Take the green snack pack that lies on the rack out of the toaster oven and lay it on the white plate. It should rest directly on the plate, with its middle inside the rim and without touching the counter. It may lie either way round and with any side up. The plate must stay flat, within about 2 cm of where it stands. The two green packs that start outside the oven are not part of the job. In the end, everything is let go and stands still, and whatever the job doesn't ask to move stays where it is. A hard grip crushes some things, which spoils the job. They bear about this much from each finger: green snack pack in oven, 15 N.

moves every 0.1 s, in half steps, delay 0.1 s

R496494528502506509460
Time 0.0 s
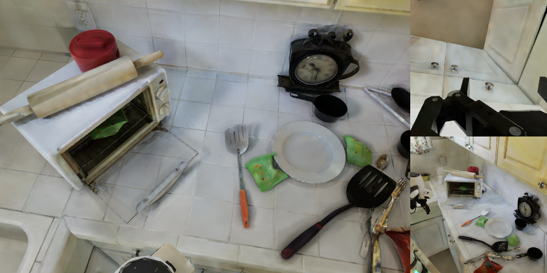C557 R463676264479598504403480491087e542585165

R491488557505512516460
R484482595507522530461
R480480620508526537471
R479476641510530543481
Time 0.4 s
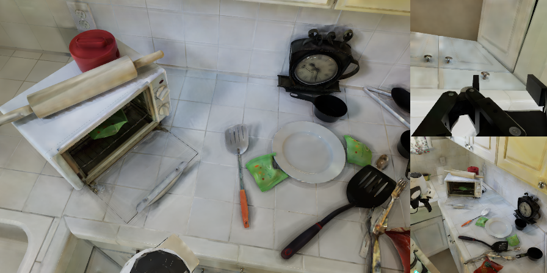C557 R461674272471595510404471496058e541584167

R477474652511532544491
R474474655511530544500
R470476653510528543500
R465480657510528543500
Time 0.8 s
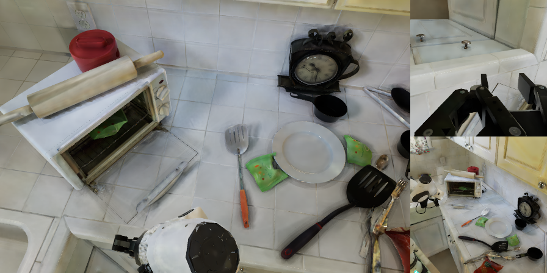C557 R459670293453585523414450509044e539579178

R463482661511530544500
R465486662511530544500
R467492663511530542500
R469496669513530540500
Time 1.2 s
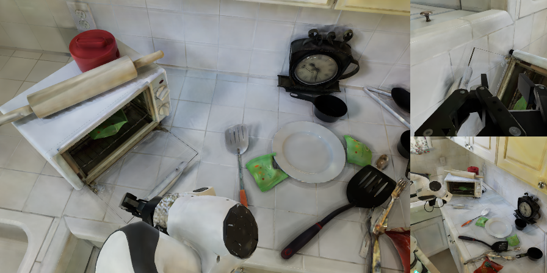C557 R455667314438570536431430519044e536575195

R469496674515532539500
R469496679516534538500
R469498679518532537500
R469498661517528535500
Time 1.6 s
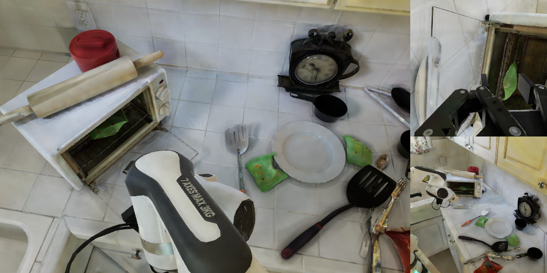C557 R451666335432553551453415525044e528575212

R475498646516524531500
R483498623514520525500
R487494605511518522500
R490492580509512516500
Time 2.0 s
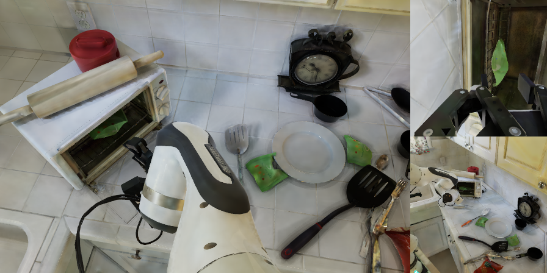C557 R448667352432539562470408525044e519577224

R492490559508508511500
R496488541508504507500
R499488528506504505500
R501486522505502504500
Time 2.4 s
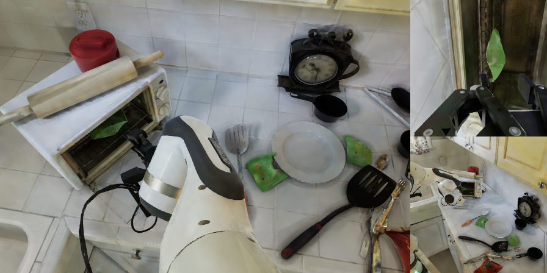C557 R447668359432535565475406525044e515579229

R502488519505502504500
R502488519505502504500
R503490518
R502492516
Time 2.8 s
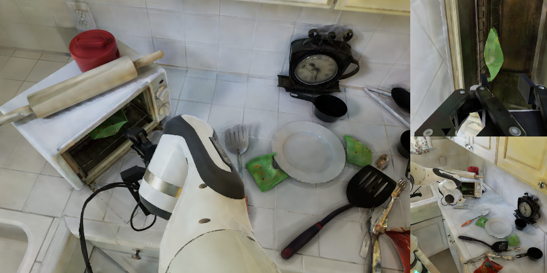C557 R446667360432534566476406524044e515579229

R500496510
R499498506
hold
hold
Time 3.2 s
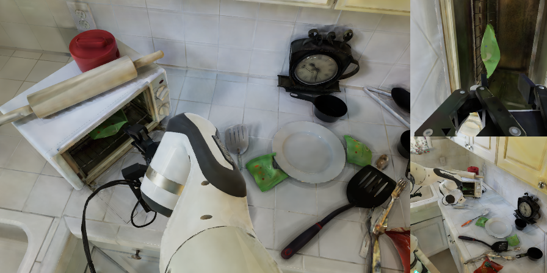C557 R447666361432532566477405523044e515580230

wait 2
R486510505
R471522515500498500500
R450538527503496500500
R431552537
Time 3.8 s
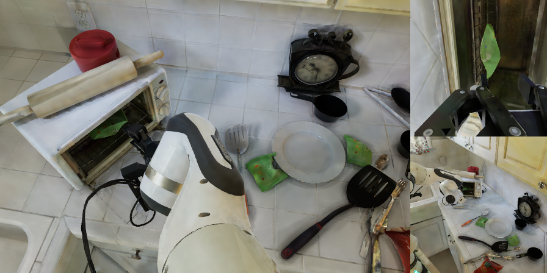C557 R445667363432531567478405522044e513581232

R427548545
R426540548
R435526549
R443514548
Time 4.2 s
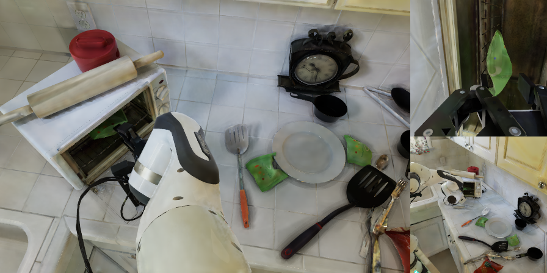C557 R436673368431530566478405520044e506585239

R456510538
R464508532
R474508522494502499500
R481506514493502500500
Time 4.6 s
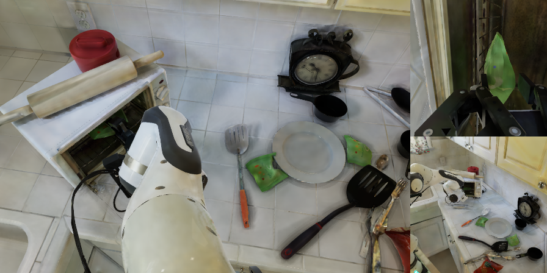C557 R430674374430529566477404518044e502589243

R488506507493502500500
R491504502493502500500
R494504499492502499500
R495502496492502499500
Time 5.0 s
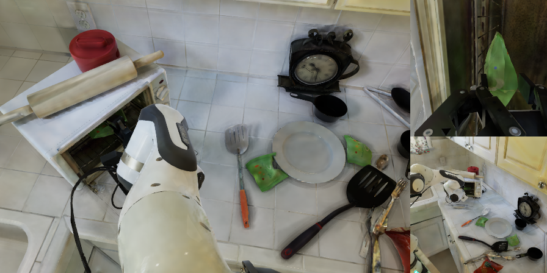C557 R429674376430528566478404518044e500591245

R495502496492502499500
R495504496
R498502497
hold
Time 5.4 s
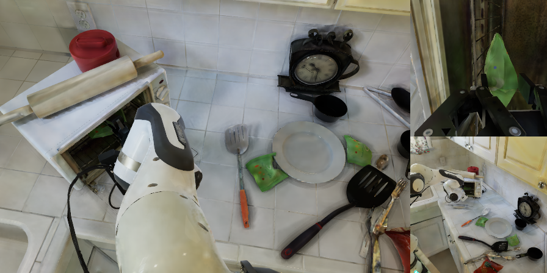C557 R428674375431530565478405521044e500591245

hold
hold
hold
hold
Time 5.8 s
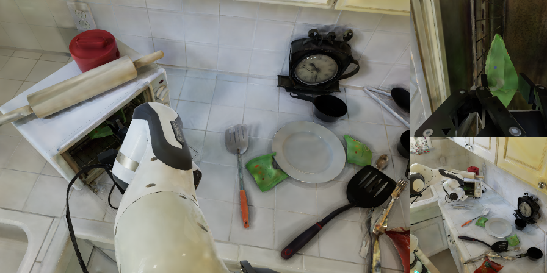C557 R428675375431531565478405522044e500591245

R500500500500500500489
R500498500500500500489
R500498500501500502492
R500496500
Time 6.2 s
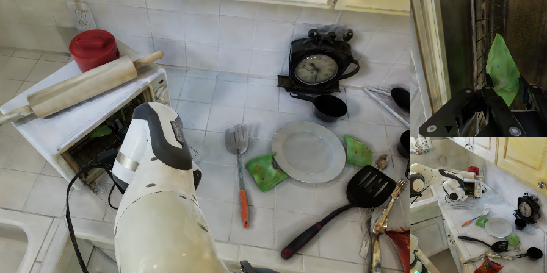C557 R428675375431531565477405522033e500591245

R500492500505500504500
R500488500508500507500
R500480500514500515500
R500472500520500520500
R503474498522500519500
R506478495519500516500
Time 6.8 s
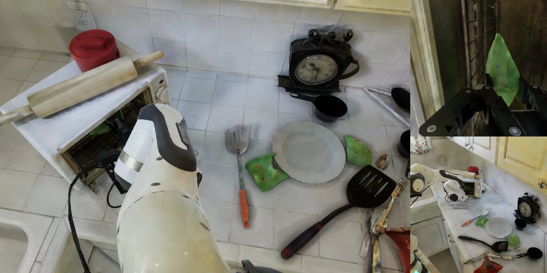C557 R427672376429525566483403518033e501591245

R508482494516500511500
R508484494513500508500
R508486494511500504500
R508488494508500504500
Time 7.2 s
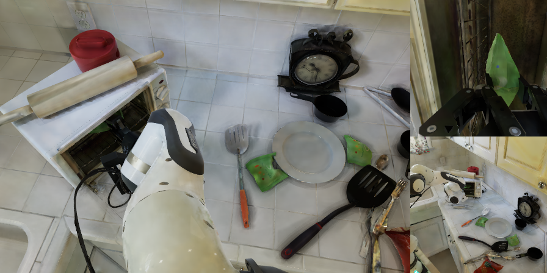C557 R427672376428519567487402514033e501591245

R508488494508500504500
R508488494508500504500
R508490494507502502500
R508492494
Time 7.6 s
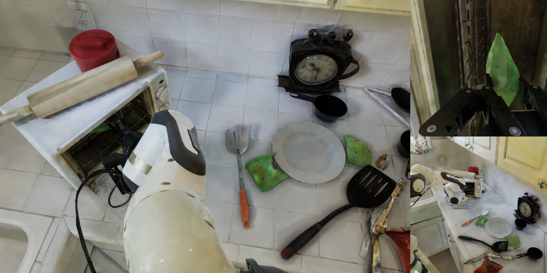C557 R427671376428517567488401512033e501591245

R505492494
R501492494
R498494494
R498498497
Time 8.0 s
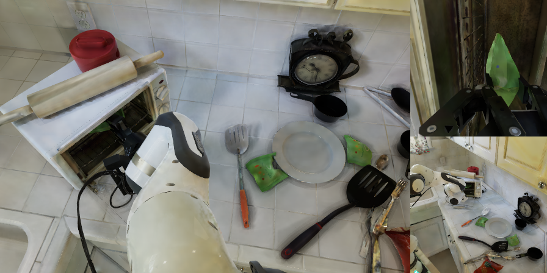C557 R429670376428515568489401510033e502590245

R496502498
R498504501
R500504503
R500504503
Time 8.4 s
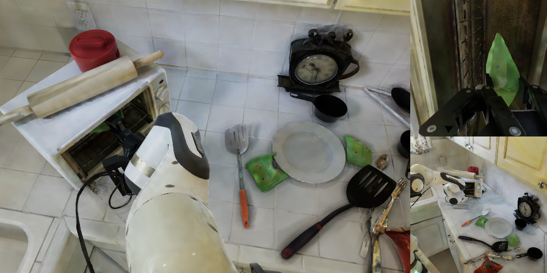C557 R428670375428515568489401510033e502589244

R500502503
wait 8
R511502492
R526500481
R557492452498500497500
R585482423495498496500
R606470402494498492500
R620462390492496493500
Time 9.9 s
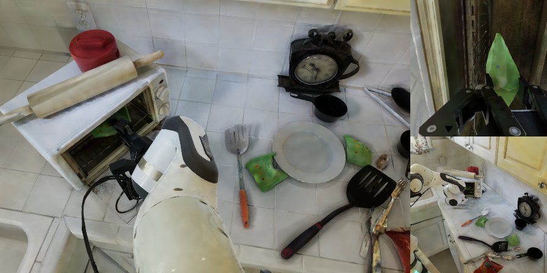C557 R435671371429518568487402512033e505587241

R635462393491496492500
R644466401488496491500
R655474426487498492500
R659480448486498491500
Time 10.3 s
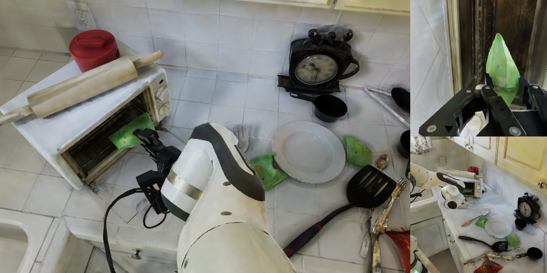C557 R455668361431525567481403516033e517579230

R660488467486498491500
R659492478484498492500
R656496485484498492500
R653496487484498492500
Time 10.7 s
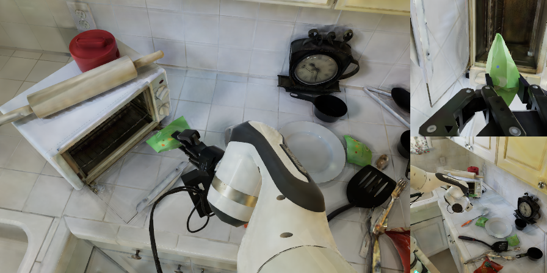C557 R481666358433534566475406522033e527576223

R649494488485496494500
R647494489485496494500
R643494490485494494500
R638492494486496495500
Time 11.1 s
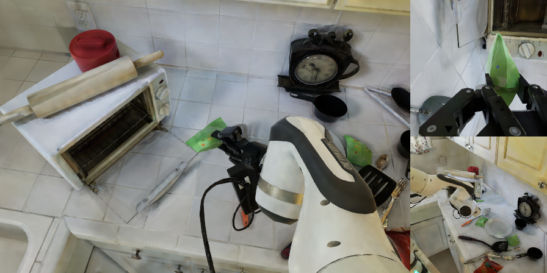C557 R506667359436543564468410529033e532576220

R638490501485496494500
R641492504485496494500
R646498507484496492500
R651504511483496490500
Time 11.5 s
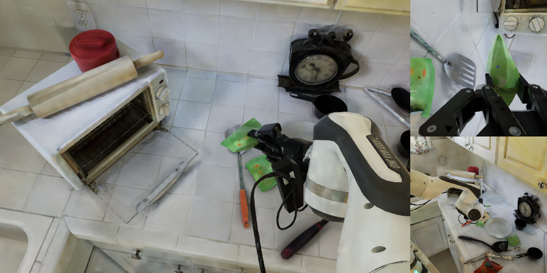C557 R529665358439549562464413533033e535576220

R652510513480496490500
R654512514480494490500
R648524516480494490500
R643536517480496490500
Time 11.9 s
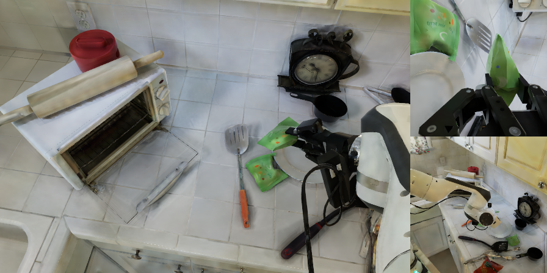C557 R553665359442555560460416537033e537578226

R618564516482496493500
R592586513485494496500
R566596511489494498500
R548596511493494500500
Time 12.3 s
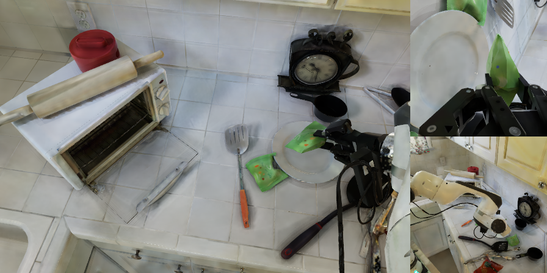C557 R571672360444560557457420542033e538583238

R527576510497494502500
R513554508498494504500
R503530508498494504500
R499516506499494506500
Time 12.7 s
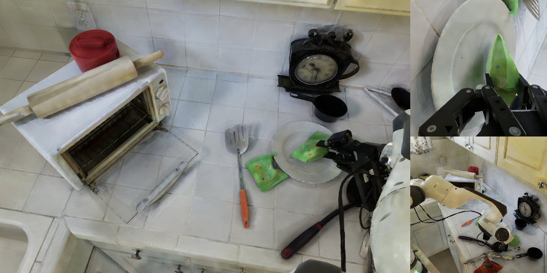C557 R576684361445562555456422544033e539587247

R498504504501494504500
R500500503501496504500
R498498501501496504500
R498498501501496504500
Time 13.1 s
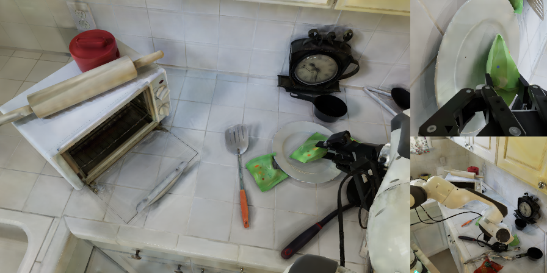C557 R576685361445563555455422544033e539588248

R498500501501496504500
R497500500501496504522
R499500498501496504522
R503500498500498503519
R505502496498498501510
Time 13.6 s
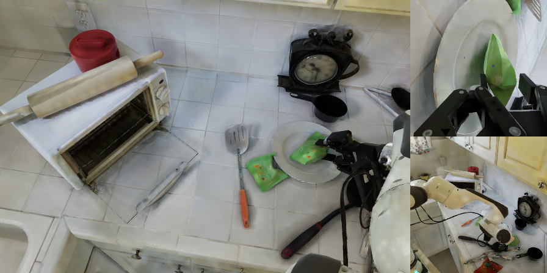C557 R576685361443561555456421543050e540589248

R510500490
R515498484
R525490474
R534486462
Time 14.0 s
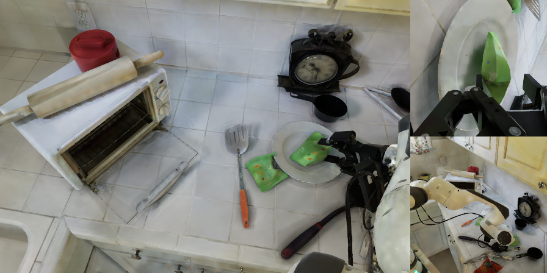C557 R578685360443561555457420543056e541589248

R543462450
R547438442
R547414439
R544400439
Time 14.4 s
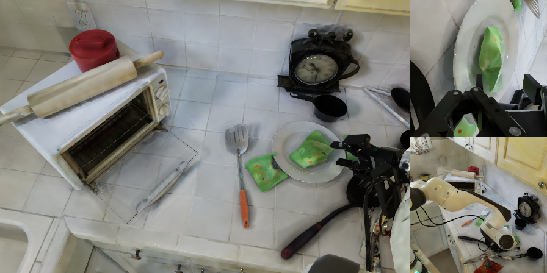C557 R585681355443561555456421542056e543588246

R535406443
R525420451
R514444462494502502500
R507464470494502502500
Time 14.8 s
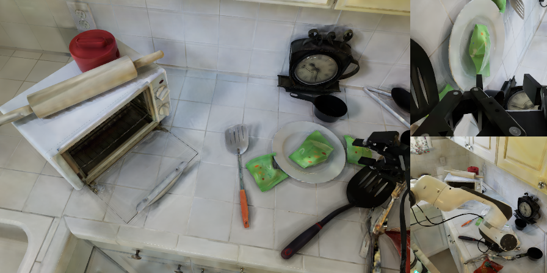C557 R592667349443560556455420540056e545585240

R499482478494502502500
R497492482491500502500
R494498485491500502500
R495498486491500502500
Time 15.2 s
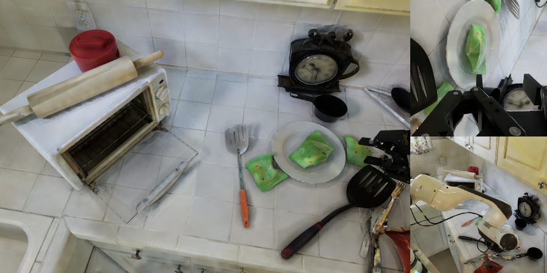C557 R593664348442560556456420540056e545584237

R498498487493502500500
R498498487493502500500
R497496490
R497494492
